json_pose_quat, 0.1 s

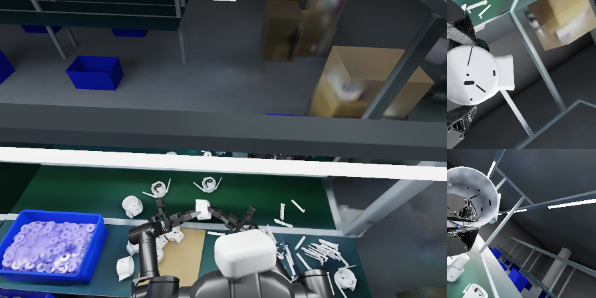R 452 108 264, 46 84 27, 62 -9 -78, 7. L 426 138 288, 22 -94 26, -54 11 83, 83. Camera -71 73 1383, 63 -4 -77, -3 -100 2
{"right": {"position": [0.452, 0.108, 0.264], "rotation": [0.674, -0.601, -0.037, -0.427], "gripper": 0.007}, "left": {"position": [0.426, 0.138, 0.288], "rotation": [0.738, 0.600, -0.090, 0.295], "gripper": 0.083}}

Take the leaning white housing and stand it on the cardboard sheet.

{"right": {"gripper": 0.000}, "left": {"gripper": 0.043}}
